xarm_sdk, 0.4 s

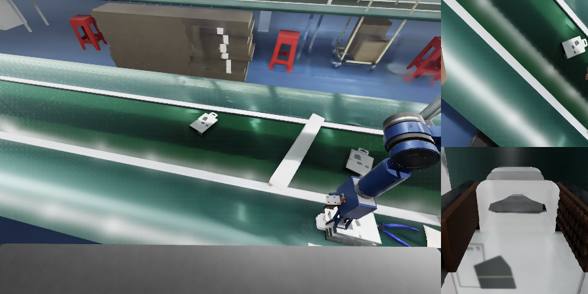R 224 -354 94, 0 0 -100, 98 -22 0, 43. L 282 482 678, 56 0 -83, 46 -83 31, 75. Base. Camera 23 -1 684, 64 0 -77, 1 -100 0
right.set_servo_cartesian([223.6, -353.9, 94.1, 179.8, 0.2, 77.4])
right.set_gripper_position(484)
left.set_servo_cartesian([282.2, 481.6, 677.6, 159.4, -27.6, 39.2])
left.set_gripper_position(850)
base.move(0.0, 0.0, 0.0)

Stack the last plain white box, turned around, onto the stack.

right.set_servo_cartesian([223.9, -354.7, 82.9, 179.8, 0.2, 77.4])
right.set_gripper_position(449)
left.set_servo_cartesian([282.4, 481.5, 677.8, 159.4, -27.6, 39.1])
